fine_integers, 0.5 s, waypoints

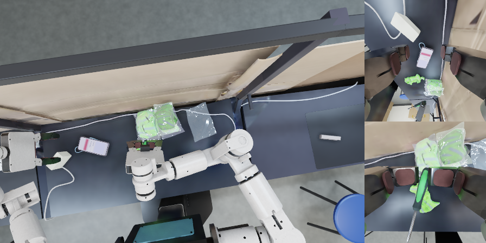R 430 63 162, 41 7 -91, -16 -98 -15, 0. L 466 493 184, -1 -21 -98, 99 -12 2, 102. Camera 398 -116 1446, 7 -2 -100, -17 -99 0
42979,6284,16158,-29522,2847,-6309,0,46616,49314,18416,22306,19779,-2155,10158

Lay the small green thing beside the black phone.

48348,20714,12216,-26957,-1447,-8569,0,46604,49303,18404,22314,19773,-2166,10139
